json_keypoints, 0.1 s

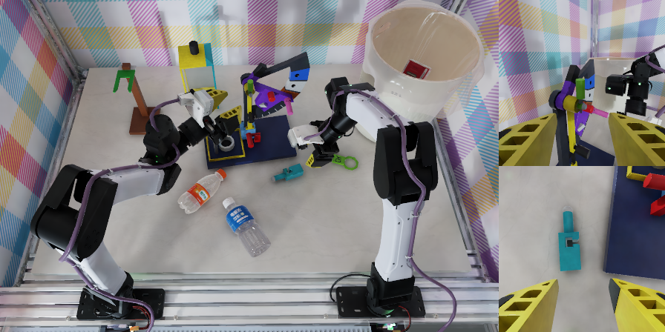R 379 -157 68, -9 49 -87, 95 29 7, 50. L 399 40 267, 62 -77 15, -78 -62 0, 50. Camera -166 -6 948, 50 1 -87, -1 -100 -1
{"right": {"points": [389.4, -215.8, 172.0, 346.0, -166.8, 65.6, 412.3, -146.5, 70.5]}, "left": {"points": [325.5, 133.1, 248.5, 371.9, 18.5, 266.8, 426.9, 62.2, 266.6]}}

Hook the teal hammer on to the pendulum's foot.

{"right": {"points": [384.1, -213.6, 167.6, 332.6, -167.8, 63.6, 398.0, -146.0, 63.6]}, "left": {"points": [325.4, 132.9, 248.5, 371.3, 17.9, 266.7, 427.2, 62.3, 266.6]}}
